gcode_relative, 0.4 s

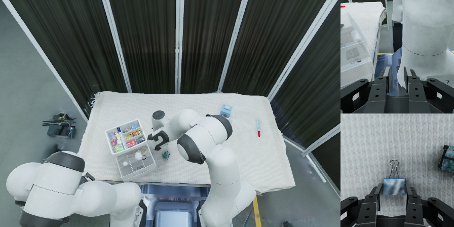R 430 72 33, 0 0 -100, -99 12 0, 29. L 77 380 189, -7 -89 -46, -100 8 0, 20. Camera -161 -24 1243, 56 3 -83, 3 -100 -2

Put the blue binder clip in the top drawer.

T1 G91 G1 X0.7 Y-0.5 Z84.1 A0.0 B0.0 C0.0 S0.3
